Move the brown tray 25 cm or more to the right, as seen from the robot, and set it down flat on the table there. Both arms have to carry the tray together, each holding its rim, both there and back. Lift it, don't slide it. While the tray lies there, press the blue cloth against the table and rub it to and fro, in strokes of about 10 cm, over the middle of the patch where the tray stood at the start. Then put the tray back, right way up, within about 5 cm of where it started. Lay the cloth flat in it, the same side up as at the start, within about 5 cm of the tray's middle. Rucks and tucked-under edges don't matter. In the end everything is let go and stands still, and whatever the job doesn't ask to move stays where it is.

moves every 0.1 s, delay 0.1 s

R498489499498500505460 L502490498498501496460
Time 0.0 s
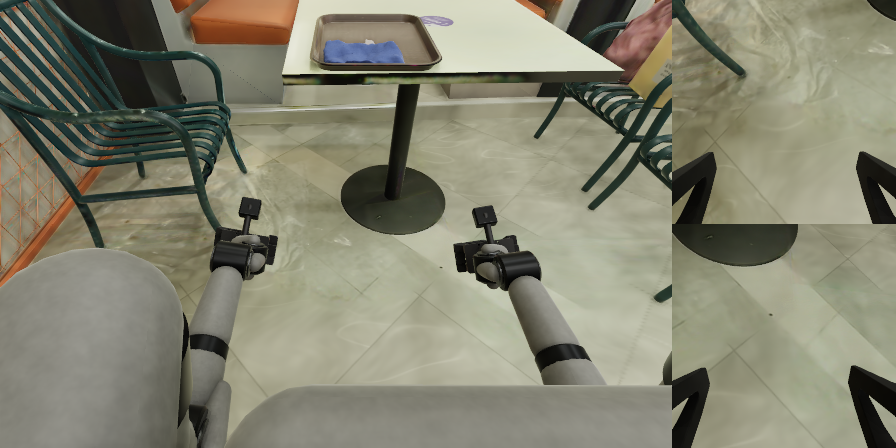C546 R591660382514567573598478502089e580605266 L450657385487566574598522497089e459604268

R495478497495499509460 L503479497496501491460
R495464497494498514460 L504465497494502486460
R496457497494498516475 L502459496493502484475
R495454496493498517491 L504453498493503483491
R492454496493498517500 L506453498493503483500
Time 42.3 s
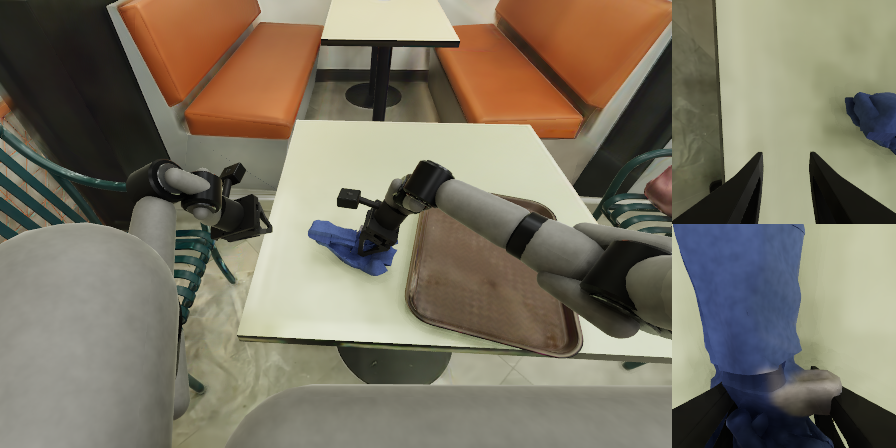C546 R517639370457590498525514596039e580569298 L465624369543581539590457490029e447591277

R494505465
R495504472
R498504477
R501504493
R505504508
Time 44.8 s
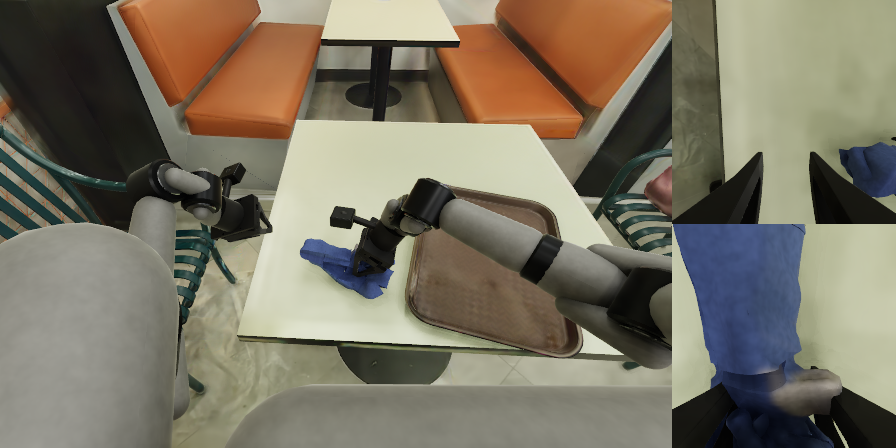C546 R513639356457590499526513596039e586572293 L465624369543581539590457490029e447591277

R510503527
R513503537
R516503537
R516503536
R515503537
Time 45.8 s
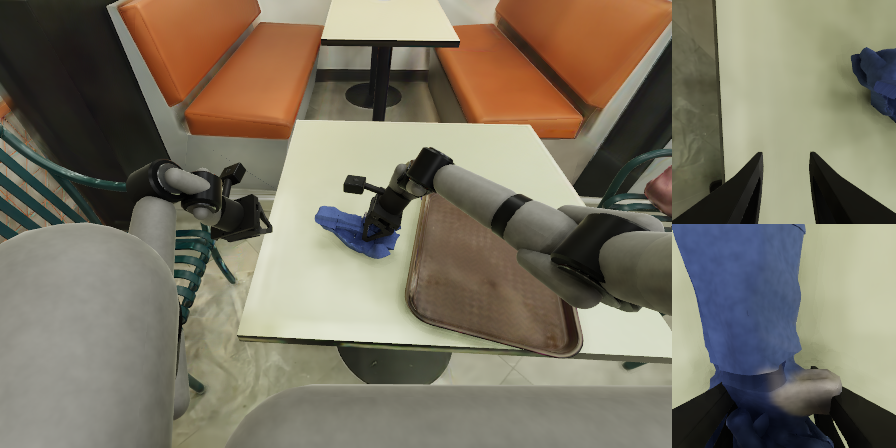C546 R520639381456590497525515596039e573565303 L465624369543581539590457490029e447591277

R496504473
R494504465
R495505466
R496504470
R497504474
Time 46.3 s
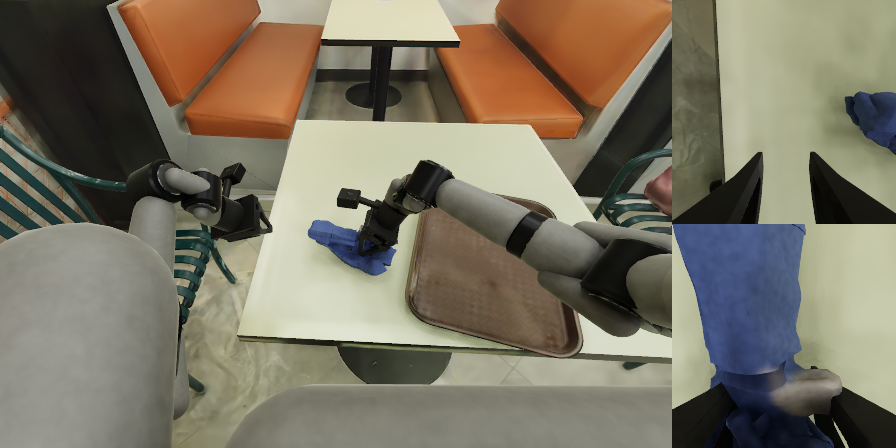C546 R516639369457590498525514596039e581569298 L465624369543581539590457490029e447591277

R497504476
R497504480
R498504483
R499504488
R499504490
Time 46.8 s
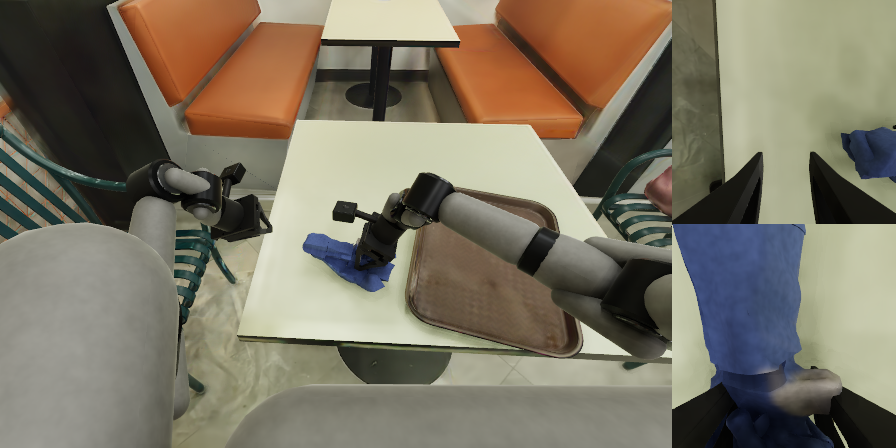C546 R514639360457590499526514596039e585571294 L465624369543581539590457490029e447591277

R499503490
R499503488
R499503489
R499504490
R499503491
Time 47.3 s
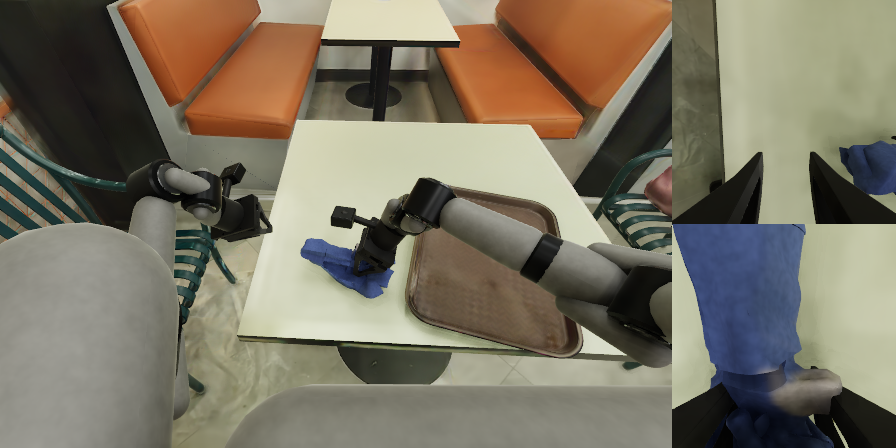C546 R513639357457590499526514596039e586572292 L465624369543581539590457490029e447591277

R499503493
R500503495
R501503497
R501503497
R501503497
R501503497
R501503497
R501503497
R501503497
R501503497
R501503497
R501503497
R501503497
R501489497
R501475497
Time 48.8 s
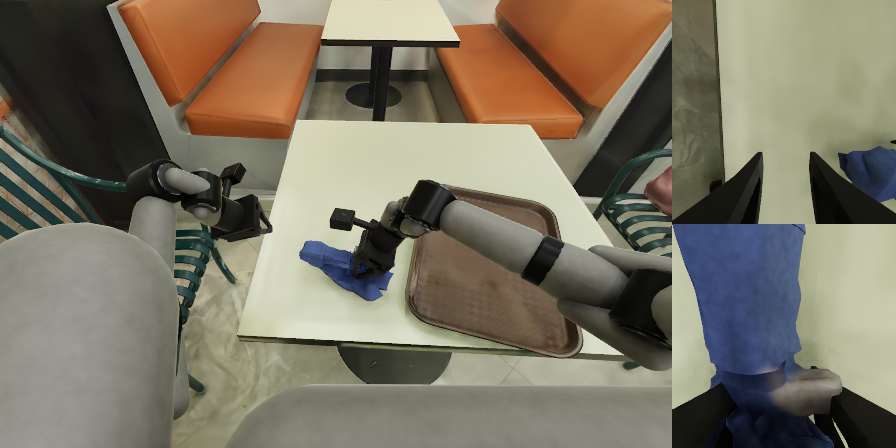C546 R513639355457590499526514596039e587573292 L465624369543581539590457490029e447591277

R501457502
R497441508
R503435511503499502500
R513437511503500501500
R528461511502504500500
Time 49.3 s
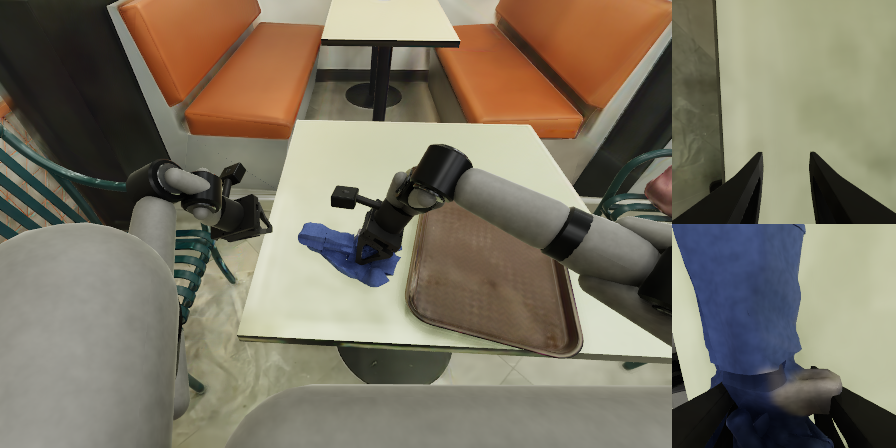C546 R514623352457590496526517595039e591566294 L465624369543581539590457490029e447591277

R533480511502507500500
R537493509501509500500
R522496505501505500500
R521493507502505501500
R526492509503507501500
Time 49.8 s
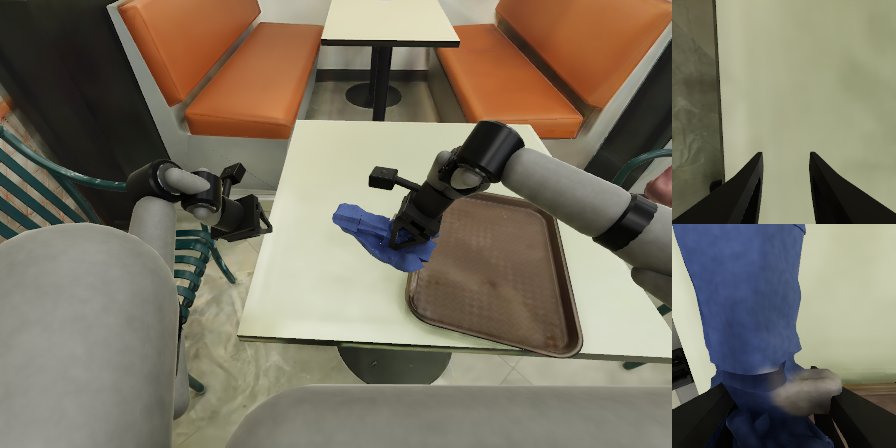C546 R530615355458591499536517592039e601561289 L465624369543581539590457490029e447591277

R537493512503510500500
R524496507502506500500
R521495506502506500500
R526493508502507501500
R537493511503510500500e515492488
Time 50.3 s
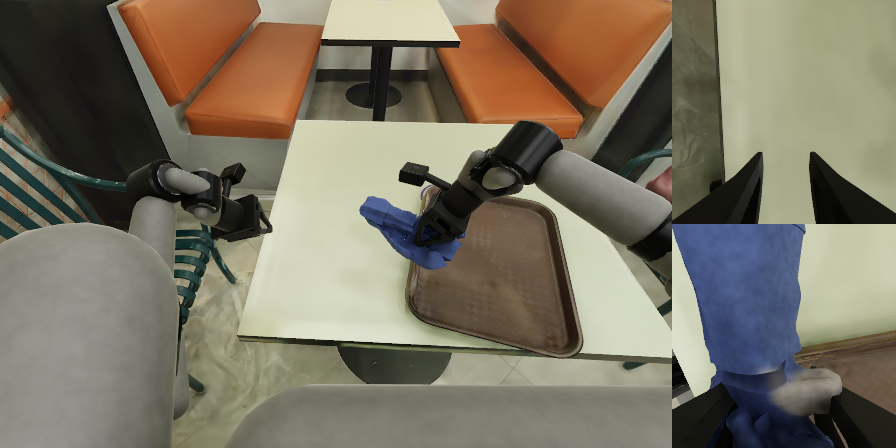C546 R544615356458590505548517586039e606561283 L465624369543581539590457490029e447591277

R524495508502506500500e510492493
R522494509502505500500
R527492512503507501500
R537494512503510500500
R523496507502506500500
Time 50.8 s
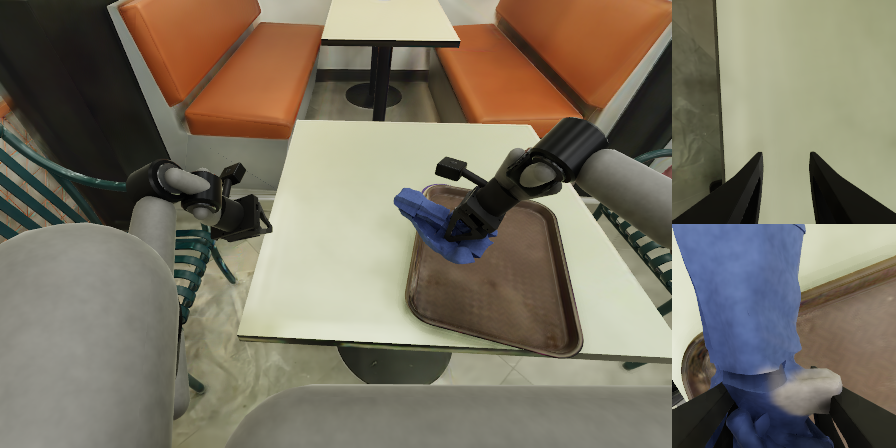C546 R559615359460591512560517578039e611560278 L465624369543581539590457490029e447591277

R521496507502505500500
R528494510503507501500
R539493512503510500500
R525496509502506499500
R522499508502506500500
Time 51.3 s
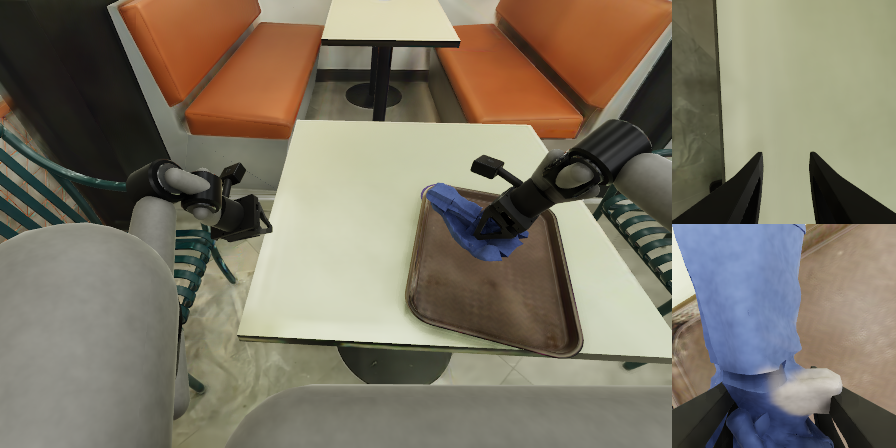C546 R572615360461591516569517571039e614560273 L465624369543581539590457490029e447591277

R528500510503508500500
R537503511503510500500
R525514510502510500500
R512524509503510500500e494516498
R503527508503508501500e491519499
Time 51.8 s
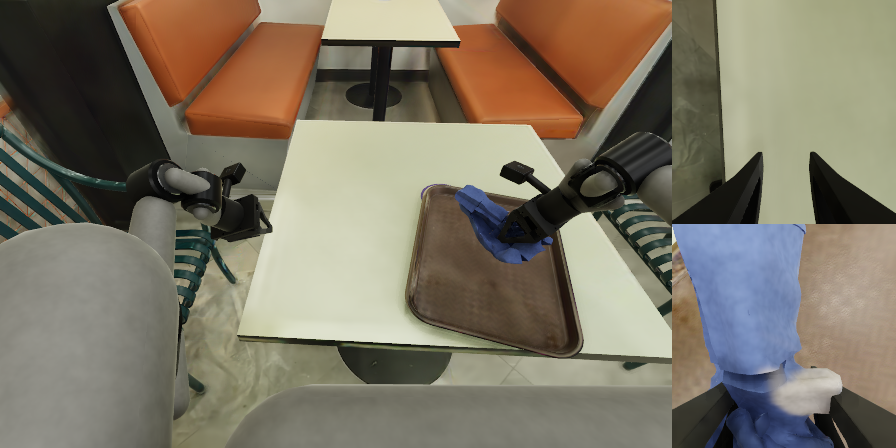C546 R588622362466591523580516558039e615563270 L465624369543581539590457490029e447591277

R505524510502505501500
R508519515503503501500
R508511515503502500500
R506504515503500500500
R505501516503499500500
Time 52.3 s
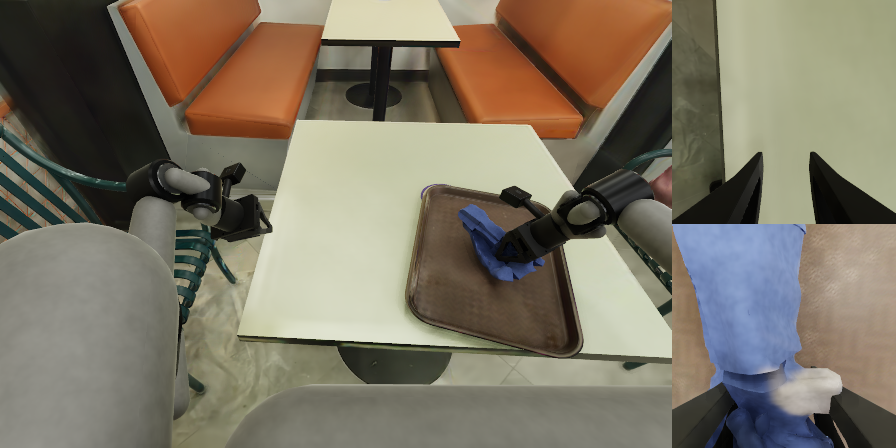C546 R592636362467591524584517551039e612569270 L465624369543581539590457490029e447591277

R506499516504499500500
R504497515504499501500
R502498511
R502498510
R501498510
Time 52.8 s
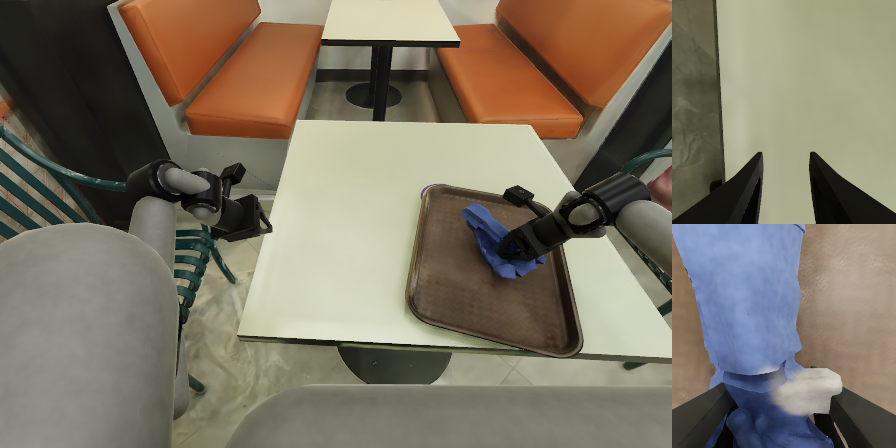C546 R595638366468591526584515551039e611569272 L465624369543581539590457490029e447591277

R502500510
R503502509
R503503507
R501502504
R500502502
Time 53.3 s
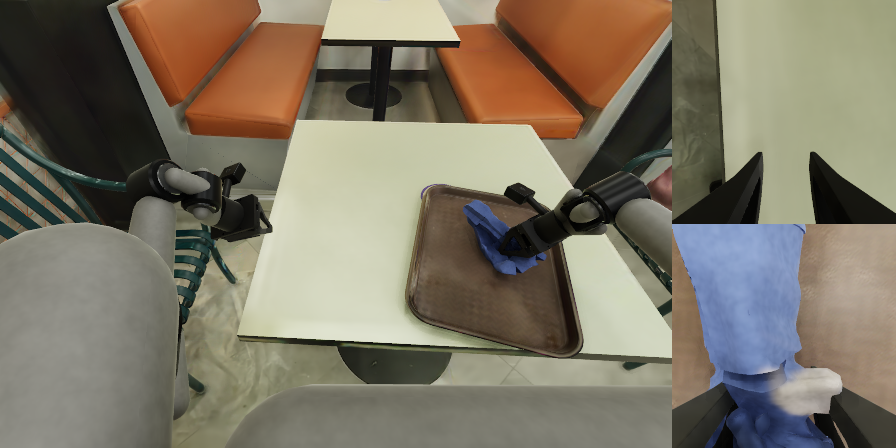C546 R596638369466590527584516552039e610569274 L465624369543581539590457490029e447591277

R500502502
R500502502
R500502502
R500502501
R500502502
R500502502
R500502502
R500502501
R500502501
R500502501
R500502501
R498502500500500499540
R497503499500500499540
R493503498500500500529
R491503497500500501509
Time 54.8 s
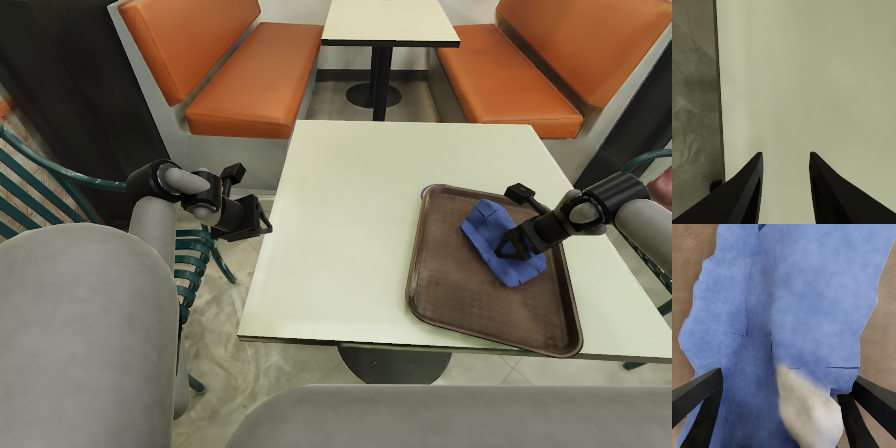C546 R597639369467590527584515552074e610569274 L465624369543581539590457490029e447591277

R490503496
R491503496
R492503496
R493503496
R495488497
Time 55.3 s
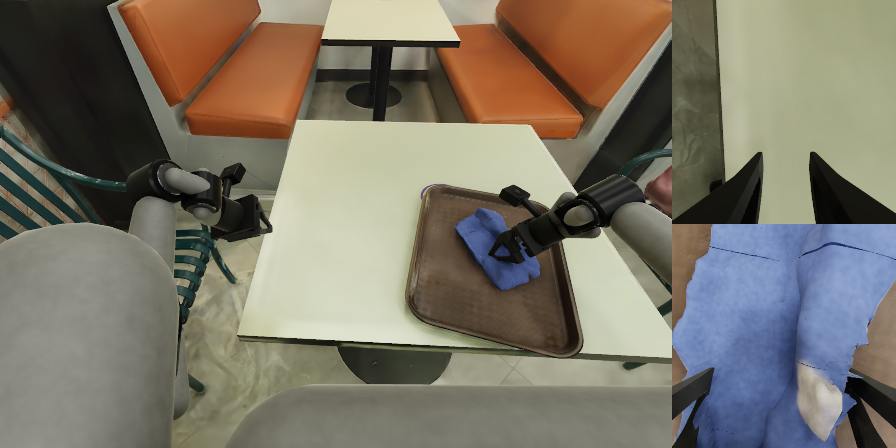C546 R594639368467590528584515552078e610570273 L465624369543581539590457490029e447591277

R498473498
R501474502
R512471506503502500500 L514499501
R519468504503504501500 L528500503500502500500
R523474504503508502500 L539500504500503499500e523506508
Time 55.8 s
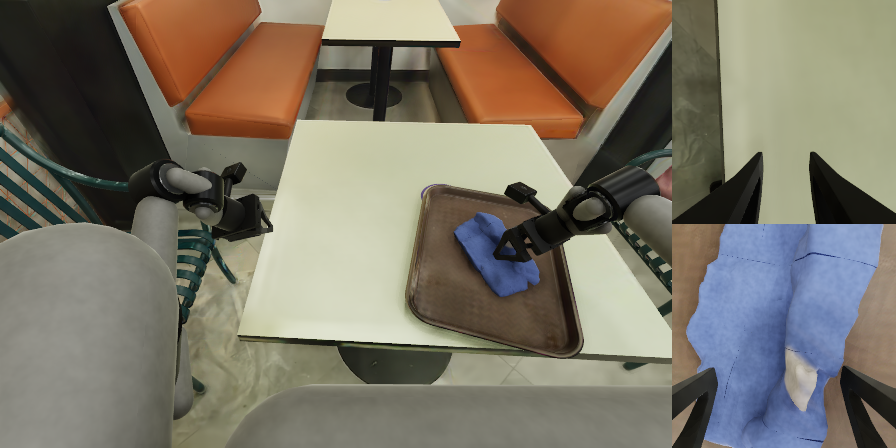C546 R594634364466591525585518550078e612568271 L465624369543581540590457491029e448592277

R519484503502511503500 L539500504500503500500
R513494499501512505500 L539499504500503500500
R506496501501507503500 L527499502
R506492504502507503500 L526499502500502499500
R509491504502510504500 L530500503500502500500
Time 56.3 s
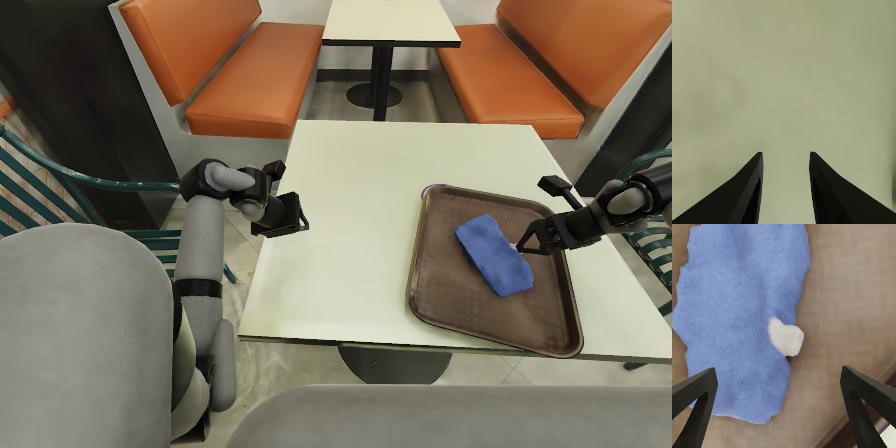C546 R604629362467589531591521536078e614569267 L484624371546581538589456486029e459594280

R515490504503512504500 L541499504500503500500
R507494503502508504500 L528499503
R508495503502508504500 L526499503500502500500
R511491504502511504500 L531501503
R517491503502513504500 L538501504500503500500
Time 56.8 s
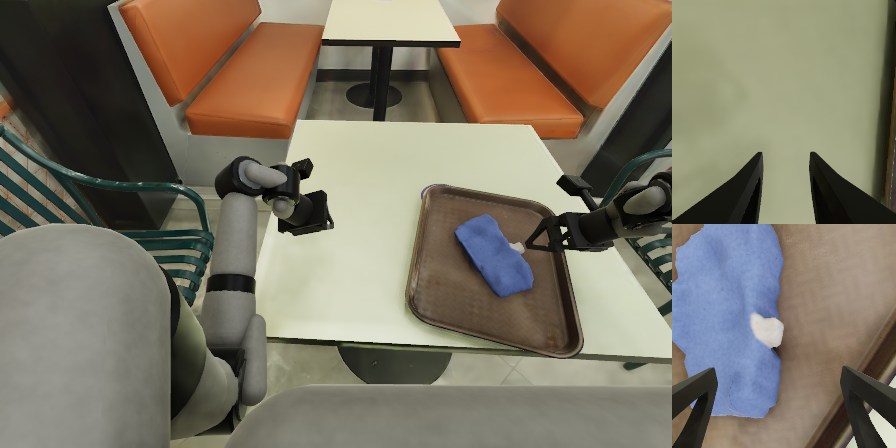C546 R609627362467587537594527520078e612574265 L498625372546581536589457483029e468595283

R508494503502508503500 L529498503
R509495502502509503500 L526500503500502500500e521498505
R512492503502511504500e496505500 L530500505500502500500
R516491503502513505500e496504501 L543497504500504498500
R512493503502509503500 L530498502
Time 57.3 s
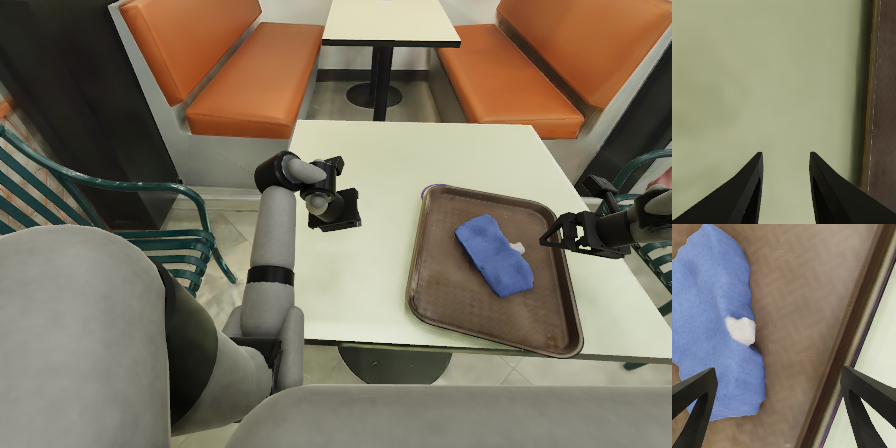C546 R615626360469585543594533503078e609578264 L514625374548581534588457479029e479594285

R512493503502509503500 L525498504500501501500e522496503
R511493503502511505500 L530499505501501501500e525494504
R515493502502512504500 L541496503501503498500
R510493503502509503500 L530498502500503499500
R507493504502507503500e498501502 L521500502
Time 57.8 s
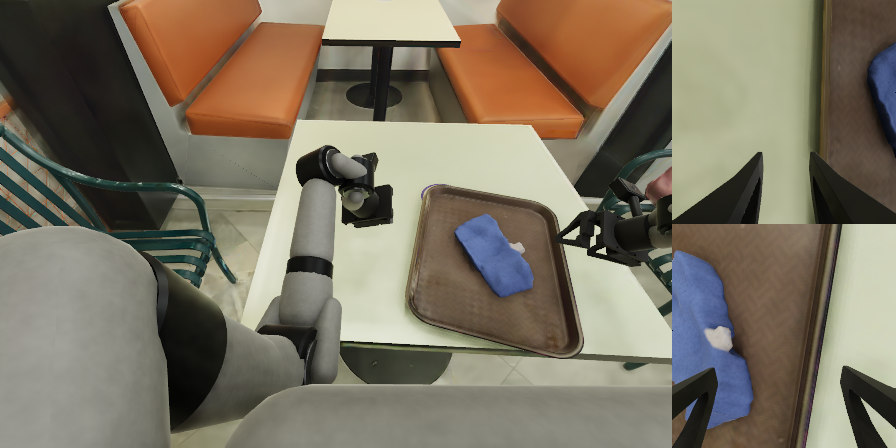C546 R622625359472583548592538487078e606582264 L530624375550581532587457476029e488591287

R508493504502507503500e500499502 L517500503e515494502
R511492504502506502500 L517497503501501500500
R511491505503506500500 L518496501
R506492505502505501500 L513498501
R504492505502504501500 L509499501
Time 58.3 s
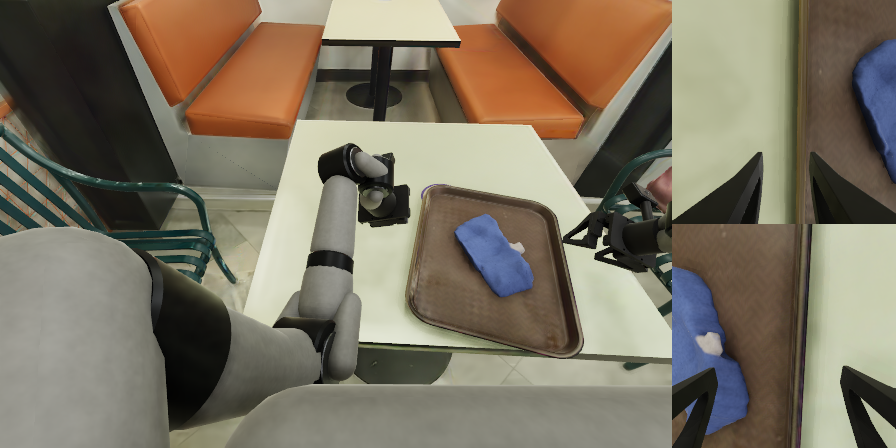C546 R625625357474583550588541478078e605583264 L537625376549581531587457475029e493589289

R504493505502503501500e503496500 L509499502500501500500
R506491506503503501500e505495499 L510499501
R509492504503504500500 L509499501e511496500
R507493504502504500500 L508496503e511496500
R505492506502502500500 L507496500
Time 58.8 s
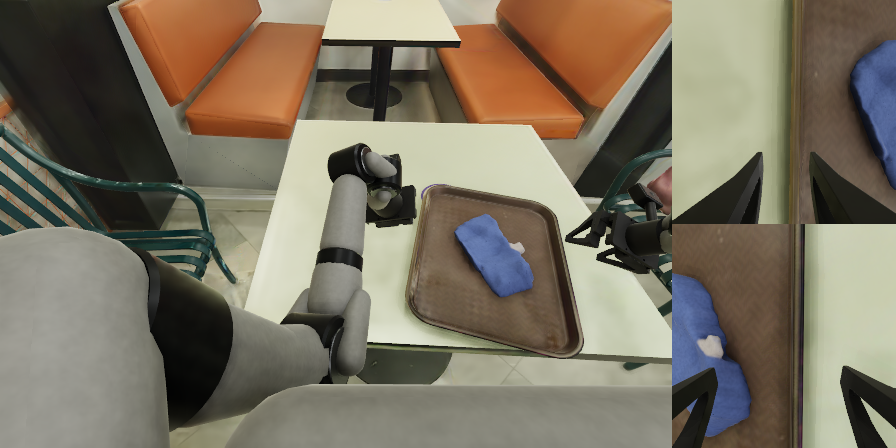C546 R626625357474582551587543475078e605583264 L540626376548582531587458475029e495588289

R501494506e503496500 L504500498
R501494505 L501502498
R504493505503501499500
R505493505503502499500
R503494505
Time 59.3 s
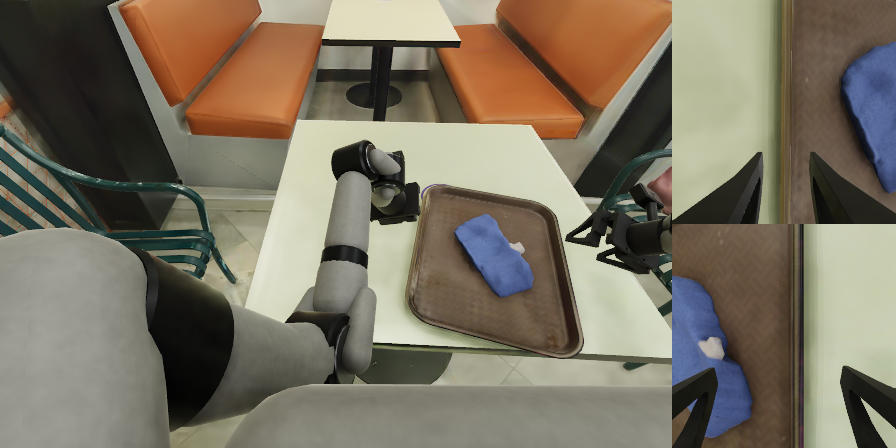C546 R626625357474582551586544474078e606582264 L541624377549581532587457474029e497587289

R500497503
R500499502
R500499501
hold
hold
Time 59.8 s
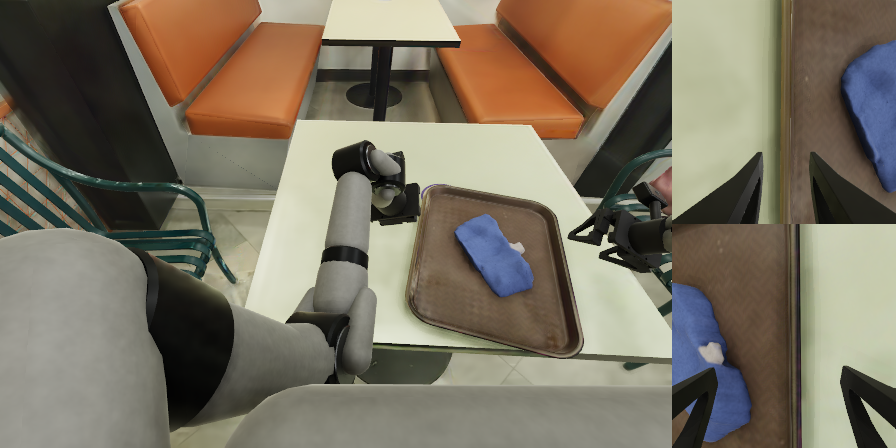C546 R627624358475581553586544473078e605582264 L542625377549581532587457474029e497588289

R499506500500500500460 L503506499500501500500
R499513500500500500460 L506512498
R497517500500499500464 L507515498
R499521498499500500485 L505516498
R498520498 L507517497
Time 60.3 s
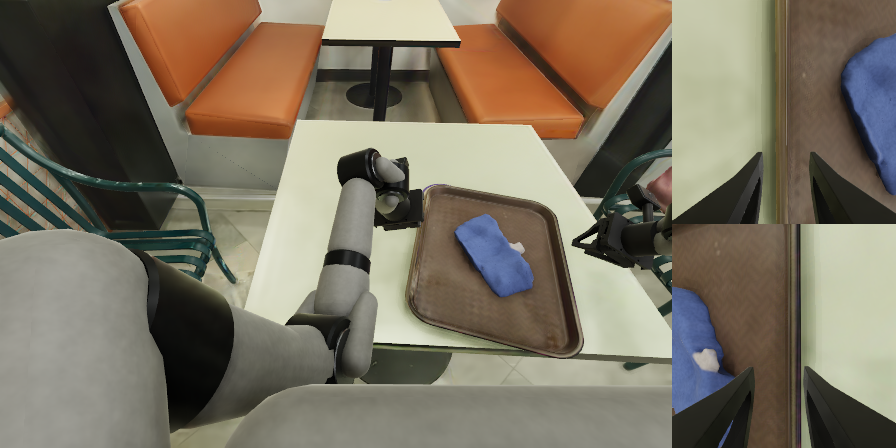C546 R627628359476581554586544474030e605583263 L544628376550581531586457473029e497588289

R497517499e505496496 L506516498
R496514500e506495497 L505514498
R499512498 L503510500
R500509499 L503508499
R498508499 L503507500
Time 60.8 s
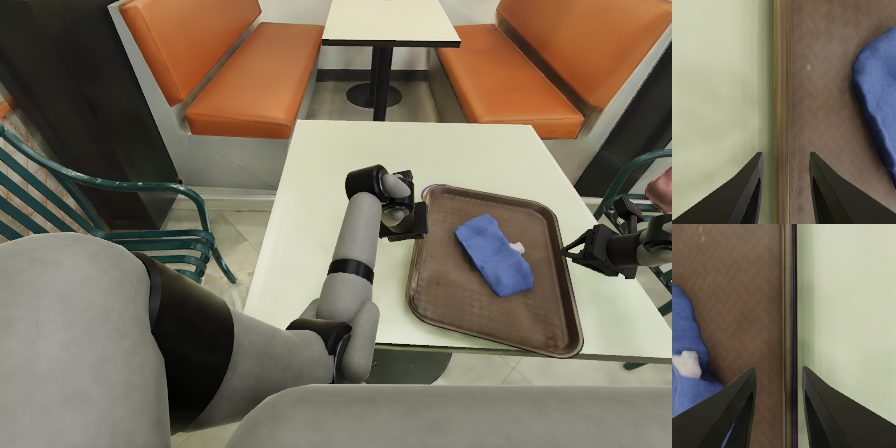C546 R624635360475580554586545474029e606583262 L547635375550581531586457473029e497589288

R499509499 L503507500
R498509499 L503507500
R497509499 L503506500
R497506500 L502504500
R498505499
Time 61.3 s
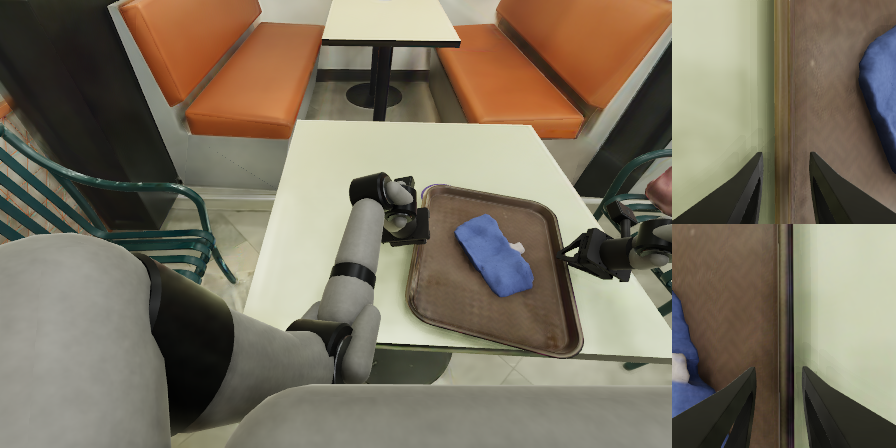C546 R624638360476581554586543474029e606583262 L549639374550581531586457473029e497589287

R499503499
R500502499
R499502499
R499502499
hold
hold
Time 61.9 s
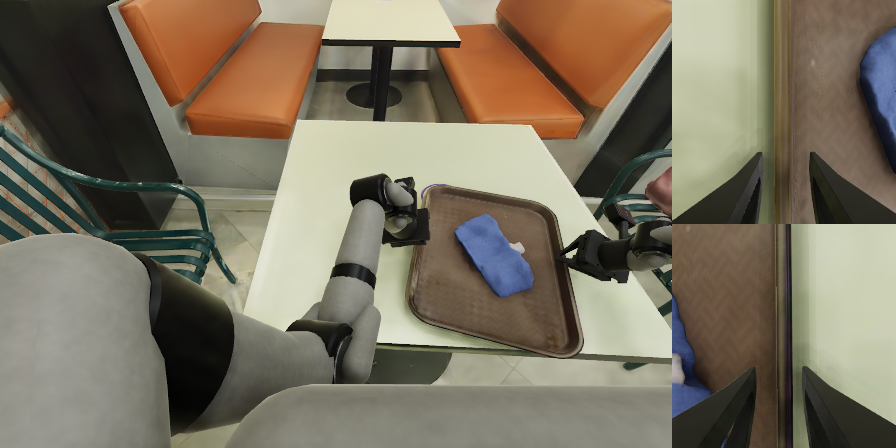C546 R624639360476581554586543474029e606583262 L549639374550581531586457473029e497589287

hold
hold
R500500499500500500470 L500500500501501500471
R500500499500500500470 L500500500501501500471
R500499500500500500484 L499499500500500500484
R498498501500499501491 L501498500500500499491
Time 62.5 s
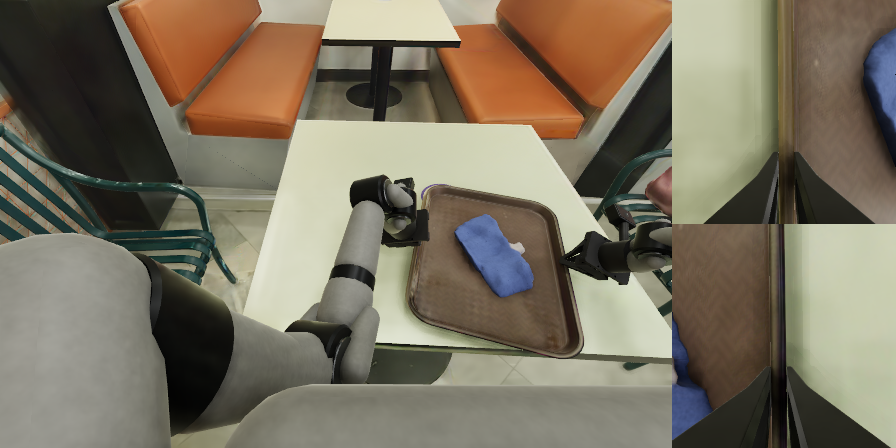C546 R624639360477582553587542473010e606583262 L548639375550581531586458472010e496589287

R498498500500499501491 L500498501500500500491
R498499500500500501491 L500499500500500500491
R498499500
R499498501
R499498501
R499498501
hold
R498488501 L499488499
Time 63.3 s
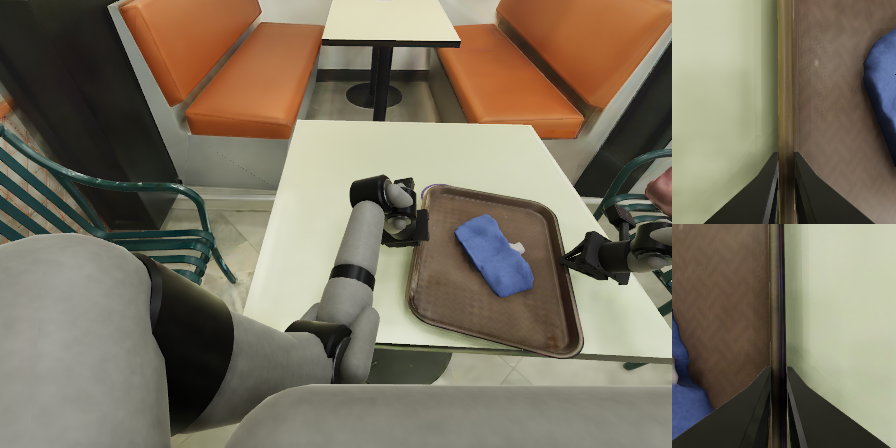C546 R624639360477581553586543473010e605583262 L548639375550581531586458472010e496590287

R497477502500499500491 L497477499
R485474504500497499491 L485476498500498499491
R476474508501497498491 L476477499501497498491
R472480508502497499491 L474484498500497499491
R470490506501497500491 L471492497500497500491
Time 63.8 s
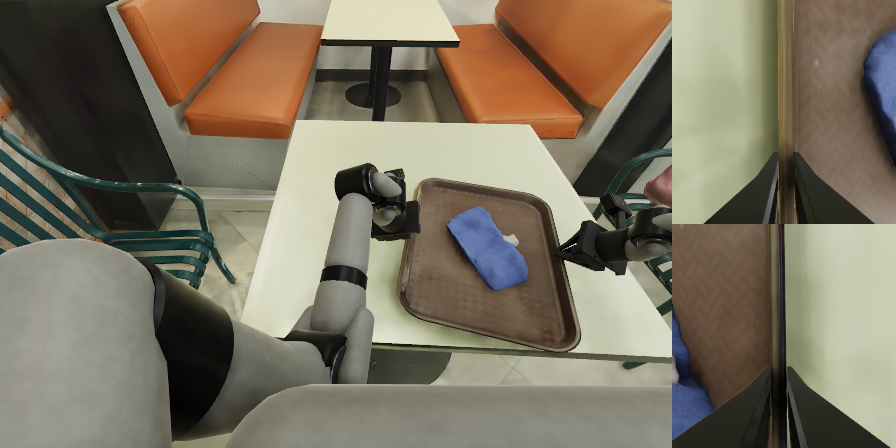C546 R619632360474582552586543475010e604585263 L542632373549581532587458474010e496591285

R468495504 L469496497
R464496505500497500491 L465498497500497499491
R477497504 L478499498e493505495
R478497504501498499491 L478498499
R472496505501498498491 L473497498501498499491
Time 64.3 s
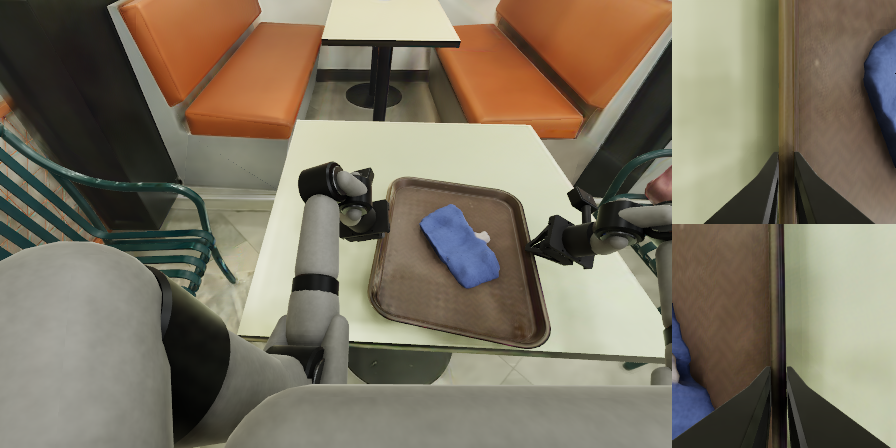C546 R603631362472582550587544478010e594592265 L526631372547582533588458479009e489595282

R462496506501497499491 L464497497
R462498505500497500491 L464499496500497500491
R463498505500497500491e463513511 L465499497
R463497506501497500491 L464498498500498500491
R462495508502497500491 L463496499501497500491
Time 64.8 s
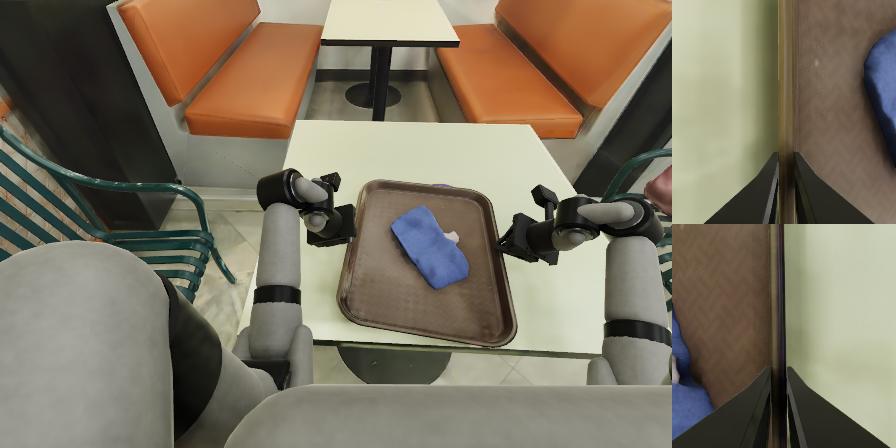C546 R586631364470582548588543482010e581597269 L508632370546582535589457483009e479598280

R462495507501497499491 L463495499501497500491
R462496506501497499491 L464496498501498500491
R462497506 L464497498501498501491
R464498506501498500491 L463497499501498501491
R466498506501497500491 L466498499501498500491
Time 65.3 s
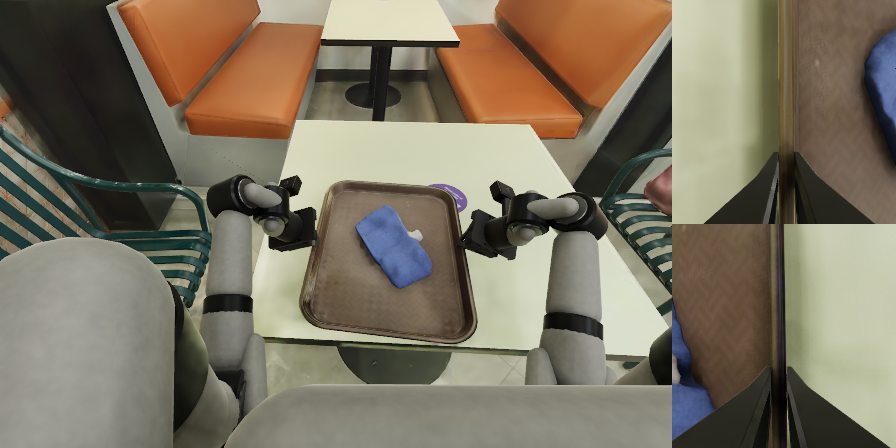C546 R567632367467582547589543487010e567601272 L489632369544582537590457488009e467598277

R478497504 L480496500
R486503504e487500502 L487502501501499500491
R489507505501499498491e489500500 L489507501
R486509504 L488509500501499499491
R488507502 L490507498
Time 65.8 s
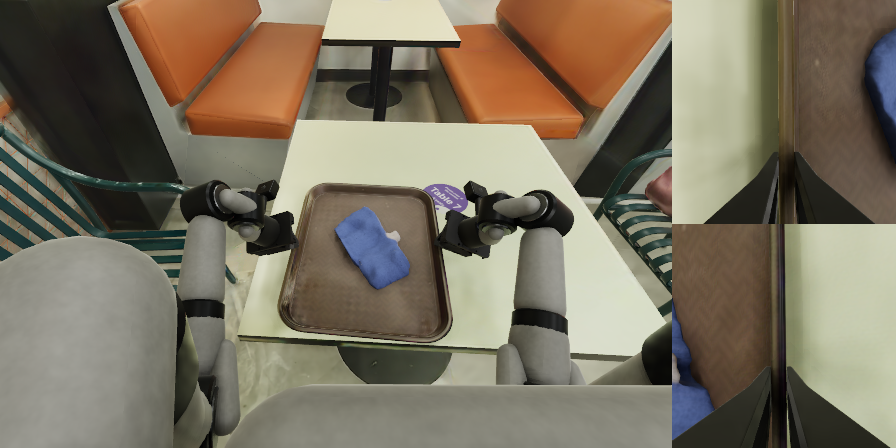C546 R557634368466582547590543490010e560601273 L479635368542582539590458490010e460598275

R492506501 L493505499
R497506502 L497505500
R500506502 L500506500500499499491
R502507502500499499491 L502506500
R502507501 L503506501e493498498
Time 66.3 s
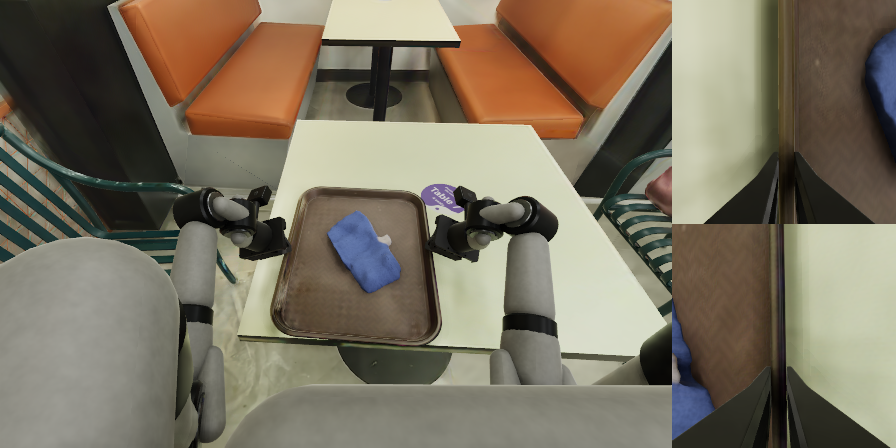C546 R553637369465581547589544491010e559602272 L476638368542582539590458491010e456597274

R502507501e495500500 L502506501e491497498
R501506500e493500500 L503504500
R500503500 L502504499
L503502499
L503501500
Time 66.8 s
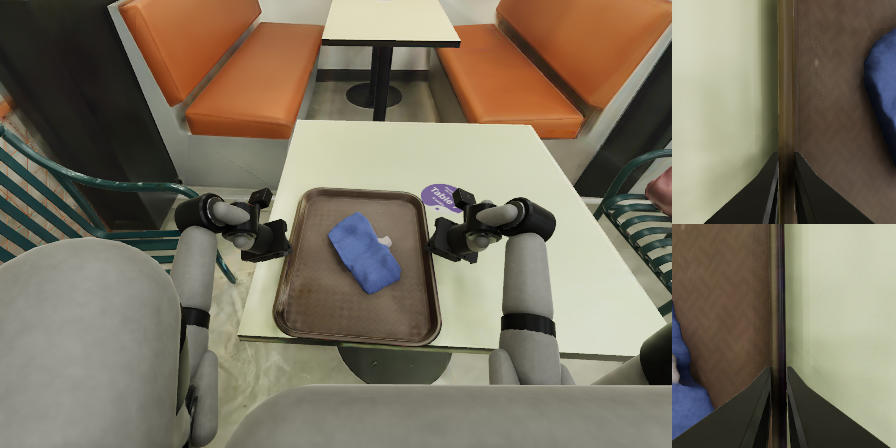C546 R554639370465581547590544492010e559602272 L476639368542581541590458491010e455597273

L503501500
L503501500
L502501499
L502501499
L502500500
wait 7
R500499500500500500526 L501500499500500500526
R500499500500500500526 L501500499500500500526
R502500499500501500521 L501500499500500500521
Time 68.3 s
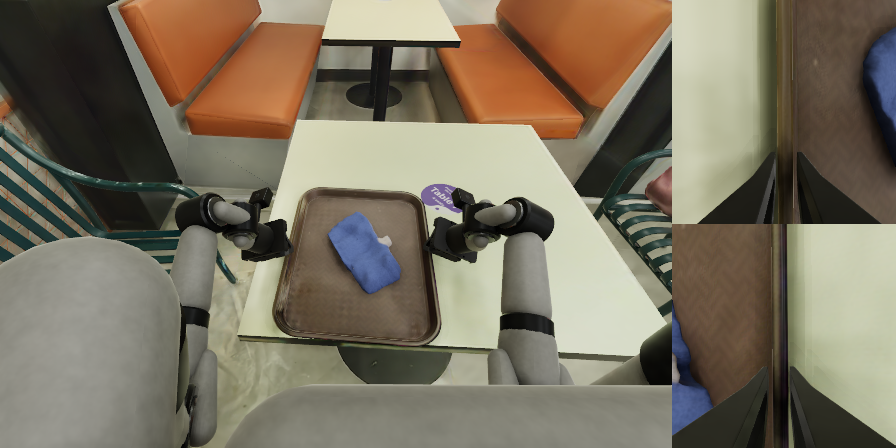C546 R553639370465581547590543492013e559602272 L476639369542581541590458491013e454597273

R505500499 L498499500
R504500499 L497499501
R503498501 L498499500
R503499501
hold
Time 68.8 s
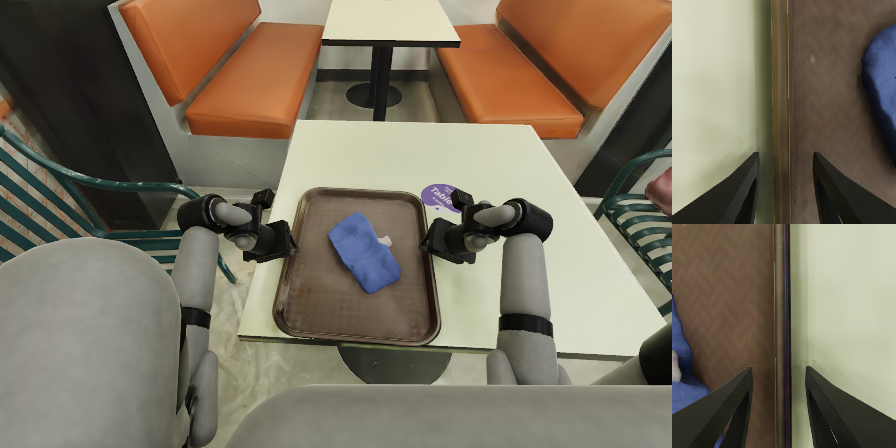C546 R553640370465581547590544492033e559602272 L477640368543581540590458490033e454597273

hold
R506487499 L494488501
R511475499 L489476501
R520468499 L481467503
R524465500 L475465505
R522481498 L482475506
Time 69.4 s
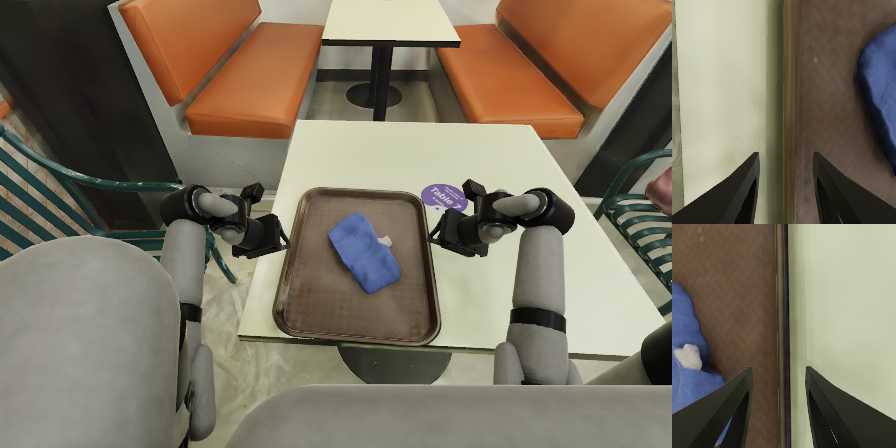C546 R558630369464580547589545492033e560601273 L472633368543581539590456492033e454596274

R509494497 L492486503
R498500498 L501495501
R498502498 L502498500
R498502498 L502498500
R497502498 L502498500
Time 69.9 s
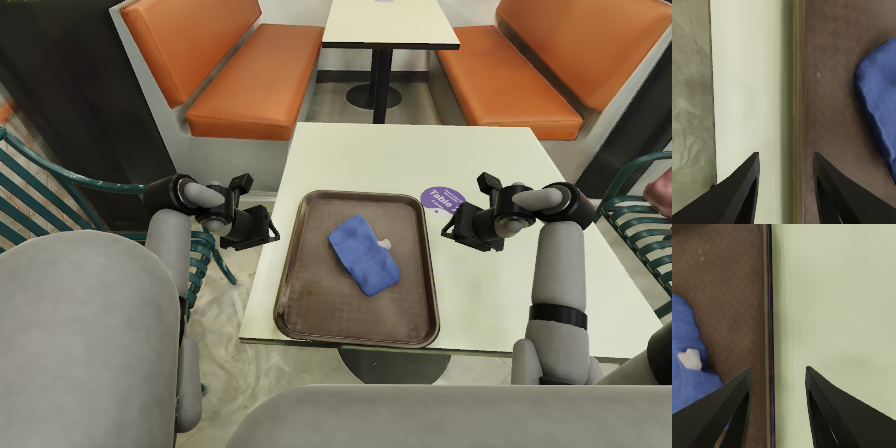C547 R558634366466580549590543491033e560606271 L463636367542581541590458491033e445600273

R498501499
hold
hold
hold
hold
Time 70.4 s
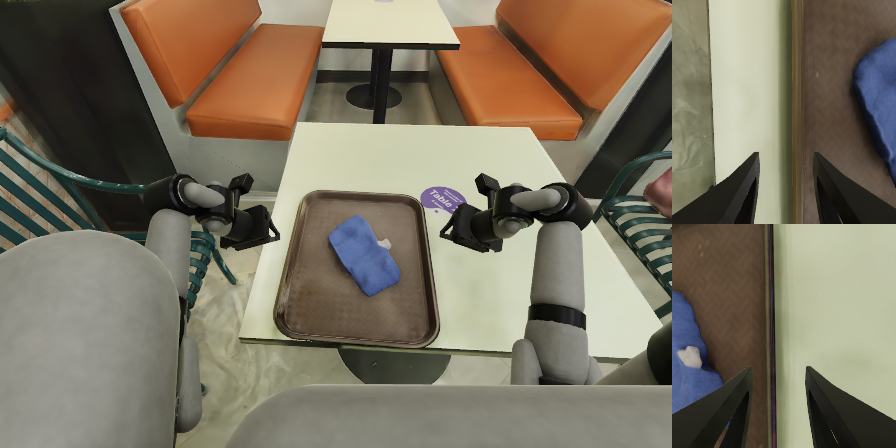C547 R558635366466581548590543491033e560606271 L463636367542581541590458490033e445600273

hold
hold
hold
hold
hold
